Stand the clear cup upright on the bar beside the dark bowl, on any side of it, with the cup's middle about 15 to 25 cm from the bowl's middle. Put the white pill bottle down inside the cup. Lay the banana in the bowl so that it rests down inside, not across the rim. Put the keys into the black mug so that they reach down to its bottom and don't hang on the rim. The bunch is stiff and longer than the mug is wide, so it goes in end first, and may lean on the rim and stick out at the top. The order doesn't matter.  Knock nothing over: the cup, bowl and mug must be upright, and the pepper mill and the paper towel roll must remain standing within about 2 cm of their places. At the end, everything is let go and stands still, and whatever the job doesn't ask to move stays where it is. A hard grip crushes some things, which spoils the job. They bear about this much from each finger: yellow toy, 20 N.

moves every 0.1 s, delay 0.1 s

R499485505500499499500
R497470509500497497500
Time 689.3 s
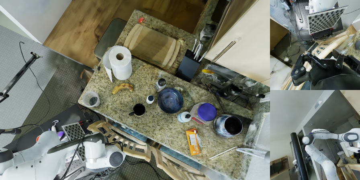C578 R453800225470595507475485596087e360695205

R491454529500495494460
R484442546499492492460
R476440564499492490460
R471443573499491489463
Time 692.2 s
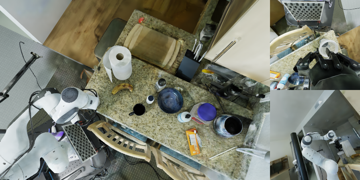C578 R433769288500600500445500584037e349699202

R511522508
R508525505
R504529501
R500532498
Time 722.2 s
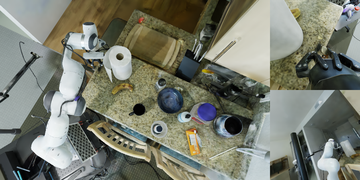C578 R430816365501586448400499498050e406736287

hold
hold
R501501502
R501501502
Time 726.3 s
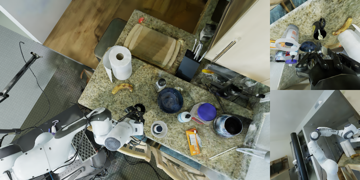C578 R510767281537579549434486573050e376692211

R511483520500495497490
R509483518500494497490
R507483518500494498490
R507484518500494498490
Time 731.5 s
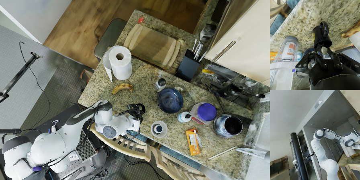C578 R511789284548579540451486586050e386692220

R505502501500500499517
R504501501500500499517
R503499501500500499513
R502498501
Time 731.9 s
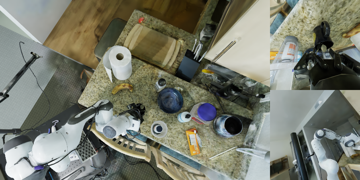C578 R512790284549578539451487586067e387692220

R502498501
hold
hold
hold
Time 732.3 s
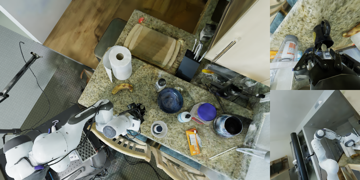C578 R513789284549578540451487586068e387692220

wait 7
R496482498
R493465495500499501500
R487458503500500505489
R479457510500501508489
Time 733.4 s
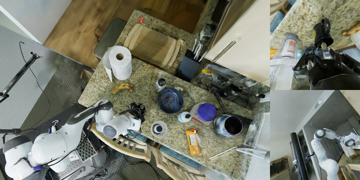C578 R513784285548578540450488585066e385692219

R465472530499503513491
R454488546498504516500
R448507558497505519500
R447519563497505520500
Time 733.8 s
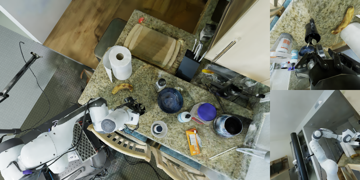C578 R502777298537583541452480585057e380691218

R450529561496506521500
R454536560496506521500
R459543557496506521500
R462547555496506521500
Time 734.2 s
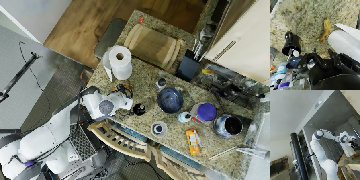C578 R485785317520590539459472587057e382692224

R473544541496506517500
R482539529497506514500
R492525515498505509500
R496513507499504506500
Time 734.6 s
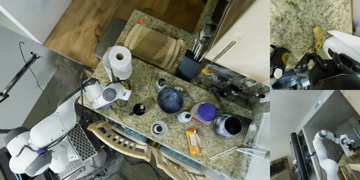C578 R478798327509593535465470589057e389693231

R498503503499503504500
R497499501499503503500
R496498500499503503500
R496499499499503503500
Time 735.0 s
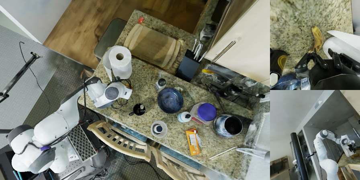C578 R479799328507593535466469589057e391694233

R497500499499502502500
R498500498
R499500498
hold
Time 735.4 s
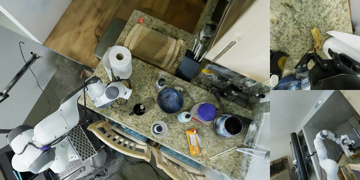C578 R478799328506594535469469590057e391694233

hold
R501500498
R501500498
hold
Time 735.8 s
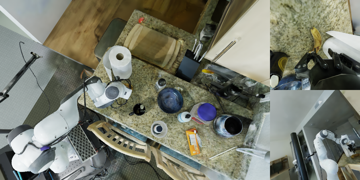C578 R478799328506594535469469590057e391694233

hold
hold
R498511500
R496520501500498499500
R496521501
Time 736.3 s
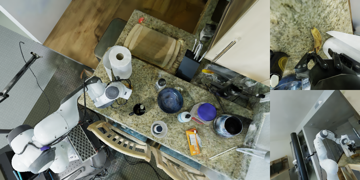C578 R477799328506594534469469590057e392694233

R498526501
R500525501
R501524501
R502522502
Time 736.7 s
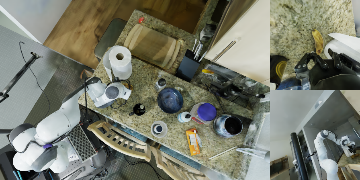C578 R476805328505594533468470590057e393694235

R502518502502498498500
R501516503502499498500
R501514503503499498500
R500514503503499498500
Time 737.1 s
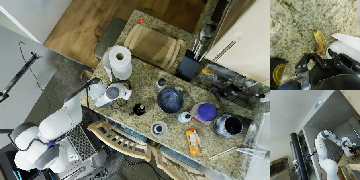C578 R477809328505594532468471590057e395695236

R500515502503499499500
R500513502502499499500
R501510502502499499500
R501507502503499498500
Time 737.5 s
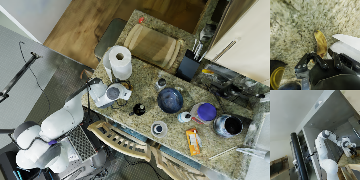C578 R476812328505595532468471590057e396695237

R501505503503499498500
R501505503503499498500
R500505502502499498500
R500505502
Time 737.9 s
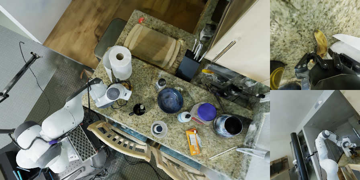C578 R477812328506594534468470590057e396696237

R499504501501499499476
R499502502501500500476
R499500501501500500479
R500499500500500500489
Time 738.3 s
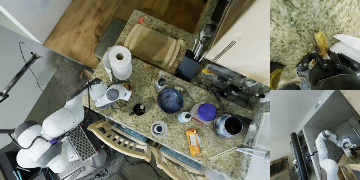C578 R477813329506594535467469589035e397696238

hold
hold
hold
hold
hold
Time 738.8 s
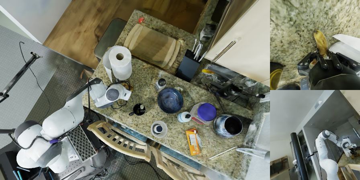C578 R476813329506594535467469589034e396696237

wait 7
R499483497
R499466494500501500500
R502442486500504500500
R506423479500507500500
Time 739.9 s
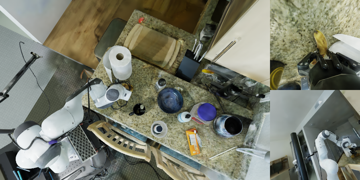C578 R477809327506594535467469589034e394695235

R516414472500509500500
R526414466500510500500
R542425462500511501500
R555436462499511501500
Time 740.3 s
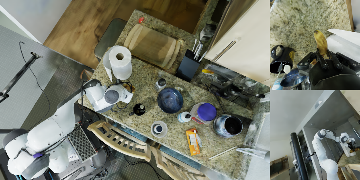C578 R483785318510593535473469591034e387692227

R568453466499511501500
R577465470499511501500
R584479477499511502500
R590489481498510502500
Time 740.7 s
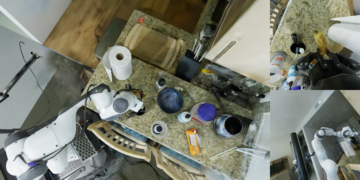C578 R502771306514593535482468593034e390693226

R595499486498510502500
R598506489498509502500
R599514494499509502500
R600520497499509502500
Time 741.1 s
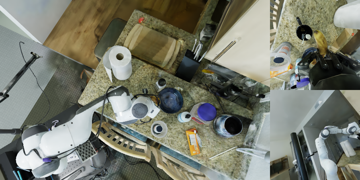C578 R527771299517593532492469595034e405698232

R597528505500509502500
R595535511501509502500
R583541521502509502500
R571545529502509502500
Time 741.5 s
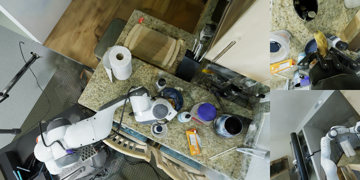C578 R551780298519594528499472596034e424709240

R550537531503507502500
R534527529503506502500
R520512522503504501500
R512501516503503501500
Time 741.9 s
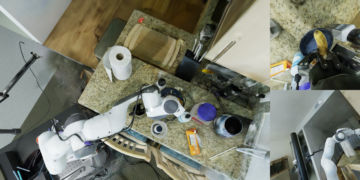C578 R563792303520594527503472596034e435720245

R507495511503503501500
R504495508503503502500
R503497507503503502500
R502500507503502502500
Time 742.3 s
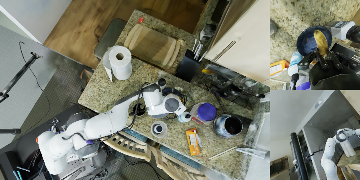C578 R564790305520594527504472596034e437723246

R503501506503502501500
R502502505
R502501503
hold
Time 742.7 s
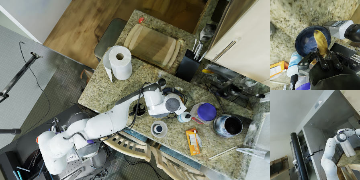C578 R564791306520594528506470595034e438724246

hold
hold
hold
hold
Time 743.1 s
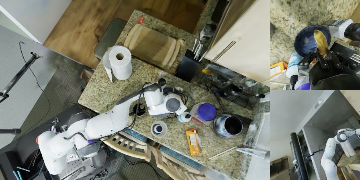C578 R565791306520594529506469595034e438724246

hold
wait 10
R499512499
R500525500
R500534500
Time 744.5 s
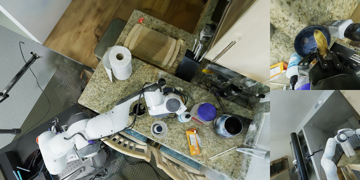C578 R564792306520594529507469595034e438724246

R501538501
R502535501
R502531501
R503524501
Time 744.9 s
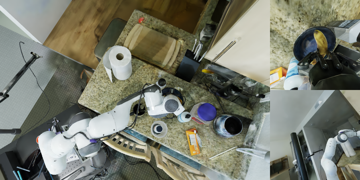C578 R564802306519594528508470595034e439725247

R503519502
R503515502
R503513502
R503511501
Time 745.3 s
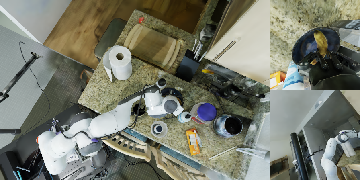C578 R564806306519594528508470595034e439726247

R503508501
R504507501
R504506501
R504506501
